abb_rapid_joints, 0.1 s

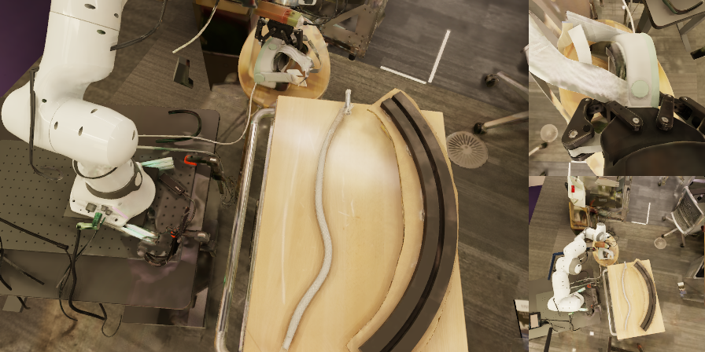R joints 77 51 -26 -80 10 102 -20, 346 500 -65, -10 -44 -89, -96 29 -3, 86. Camera 405 -335 806, -5 43 -90, 99 11 0
MoveAbsJ [77.1,51.2,-25.6,-80.0,10.5,102.0,-20.4], vmax, fine, tool0;
g_MoveTo 85.7;

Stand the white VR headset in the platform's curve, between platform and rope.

MoveAbsJ [77.5,47.7,-26.5,-80.0,10.0,99.0,-21.2], vmax, fine, tool0;
g_MoveTo 45.9;
